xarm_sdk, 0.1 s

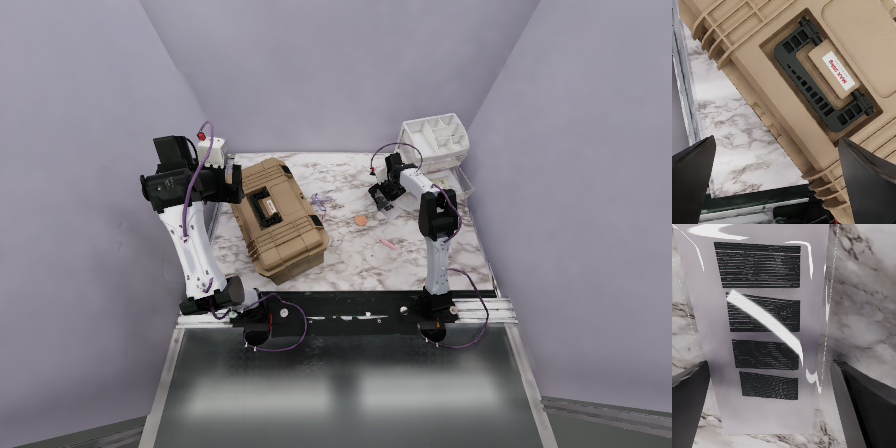R 469 -203 16, 26 19 -95, 61 -79 1, 85. L 269 339 371, 70 -12 -71, -17 -99 0, 86. Camera -173 42 953, 49 -2 -87, -2 -100 1
right.set_servo_cartesian([468.9, -202.5, 16.2, 179.6, -18.6, 37.5])
right.set_gripper_position(833)
left.set_servo_cartesian([268.6, 338.8, 371.5, -179.8, -45.0, -9.8])
left.set_gripper_position(843)

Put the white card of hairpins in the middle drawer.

right.set_servo_cartesian([464.1, -199.5, 2.3, 179.9, -17.6, 37.9])
right.set_gripper_position(604)
left.set_servo_cartesian([268.5, 338.7, 371.3, -179.9, -44.9, -9.7])
left.set_gripper_position(850)
